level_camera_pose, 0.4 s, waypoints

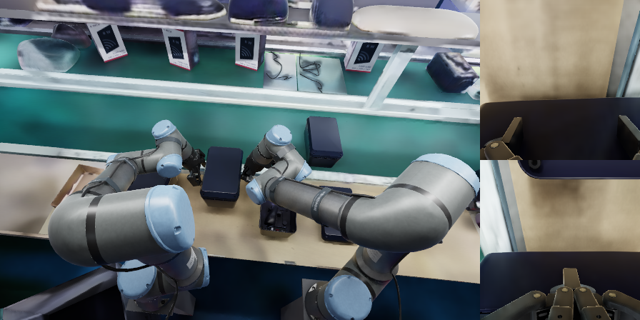R 28 907 544, -37 93 3, -10 -1 -99, 0. L -132 924 556, 37 93 -3, 8 0 100, 88. Camera 1022, 1 82 57, 100 -2 0
R507727386463593503490499401000 L467731389537593497508500600088

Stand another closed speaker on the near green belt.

R508727393462593503490499400000 L469731396537593497508500600088
